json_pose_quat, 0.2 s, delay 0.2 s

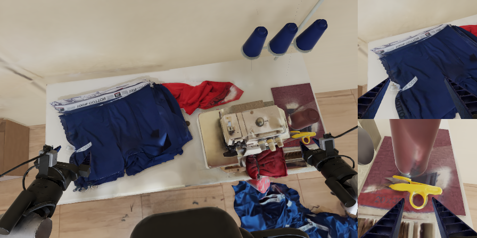R 280 -585 17, 77 1 -64, 9 -99 9, 54. L 343 310 191, 78 -23 -59, -30 -95 -2, 103. Camera 189 -27 978, 26 -4 -96, -14 -99 0
{"right": {"position": [0.280, -0.585, 0.017], "rotation": [0.021, 0.904, 0.062, 0.421], "gripper": 0.054}, "left": {"position": [0.343, 0.310, 0.191], "rotation": [0.058, 0.880, -0.138, 0.451], "gripper": 0.103}}

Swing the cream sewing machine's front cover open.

{"right": {"position": [0.260, -0.585, 0.035], "rotation": [0.022, 0.904, 0.061, 0.423], "gripper": 0.055}}
